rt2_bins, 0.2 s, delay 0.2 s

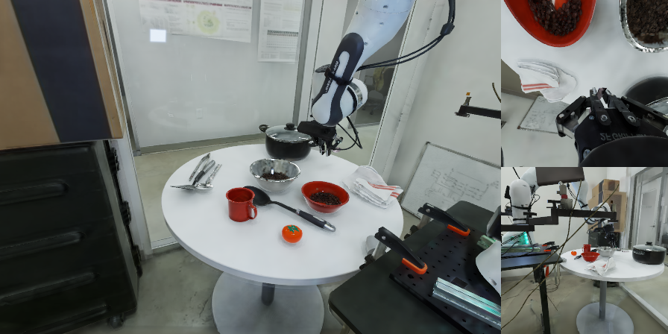R 610 -203 133, 8 -32 -94, 97 24 0, 15. Camera 33 550 506, 74 -50 -45, -55 -83 3

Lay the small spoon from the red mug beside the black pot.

0 131 116 112 122 127 125 255
